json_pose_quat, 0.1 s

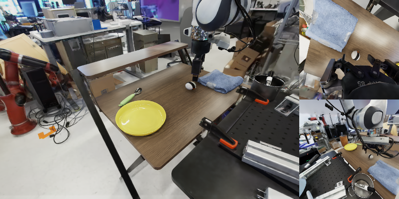R 537 -92 68, -2 -2 -100, -43 90 -1, 87. Camera 209 456 379, 63 -51 -58, -65 -76 -4
{"arm": {"position": [0.537, -0.092, 0.068], "rotation": [0.014, 0.220, -0.975, 0.009], "gripper": 0.087}}

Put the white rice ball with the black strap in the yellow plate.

{"arm": {"position": [0.546, -0.092, 0.063], "rotation": [0.002, 0.225, -0.974, 0.002]}}
